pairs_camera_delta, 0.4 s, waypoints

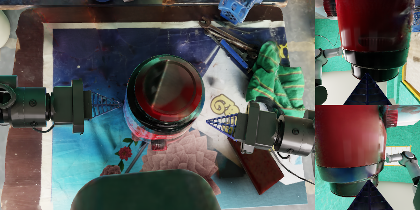R 125 41 800, -97 -16 18, -19 96 -22, 0. L -91 0 774, 95 -2 32, -8 -98 19, 0. Camera 977, 8 -21 -98

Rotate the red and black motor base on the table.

R: position x=-3 y=+21 z=+1 rotation rx=-0.1 ry=+0.9 rz=-0.2 | L: position x=-5 y=+8 z=+11 rotation rx=-0.4 ry=-0.8 rz=+0.6
